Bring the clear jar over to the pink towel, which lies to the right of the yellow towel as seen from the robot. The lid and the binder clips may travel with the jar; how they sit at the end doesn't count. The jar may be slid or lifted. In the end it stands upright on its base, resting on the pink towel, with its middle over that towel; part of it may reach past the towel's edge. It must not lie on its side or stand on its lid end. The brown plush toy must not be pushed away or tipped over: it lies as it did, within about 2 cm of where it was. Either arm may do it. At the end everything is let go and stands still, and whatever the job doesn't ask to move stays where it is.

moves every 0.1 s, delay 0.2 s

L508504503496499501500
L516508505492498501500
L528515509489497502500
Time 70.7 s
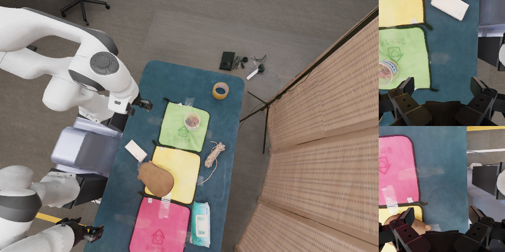C575 R407682198499600500404499527085e294596230 L443682318499600502404498527085e332594350

L537522511487496503500
L533522509489497504500
L537524509490497504500
L540524509491497504500
L544525510490497504500
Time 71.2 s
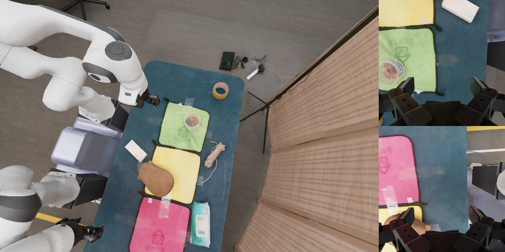C575 R407682198499600500404499527085e294596230 L452687322499599490403501523085e340592350

L535520508493498503500
L536521510493498503500
L539521509492498503500
L543523510491498503500
L535519509493499502500
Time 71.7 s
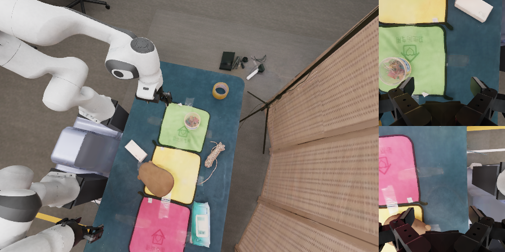C575 R407682198499600500404499527085e294596230 L464693326497598481402501520085e355588348

L537523509493499502500
L539524508492498502500
L543527509491498502500
L535522508494498502500
L536526509494498502500
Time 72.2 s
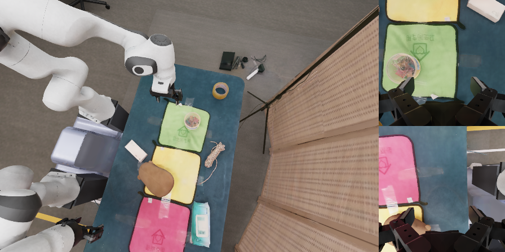C575 R407682198499600500404499527085e294596230 L476700331497596471401502517085e371588345

L538528508493498502500
L540530508491498502500
L541535511491498502500
L541538513490498503500
L538538512490498503500
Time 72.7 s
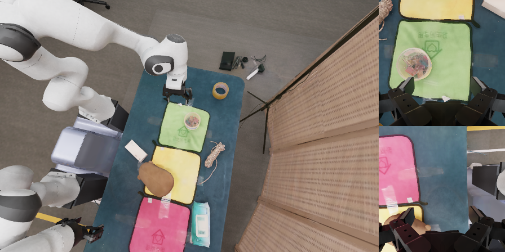C575 R407682198499600500404499527085e294596230 L488708334497593463401502513085e387591342

L536540512490498503500
L534539510490498503500
L530537507490499503500
L523527504492500502500
L520523501492499502500
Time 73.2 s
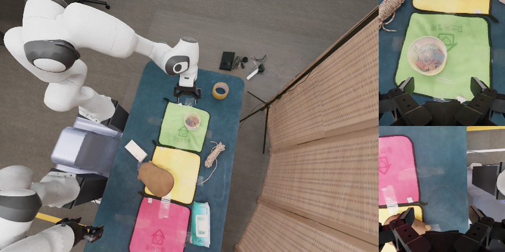C575 R407682198499600500404499527085e294596230 L499721339496588453400501510085e405598340

L517519499491499502500
L515517498491499501500
L513516499491499501500
L511516499492499501500
L509512498494499501500
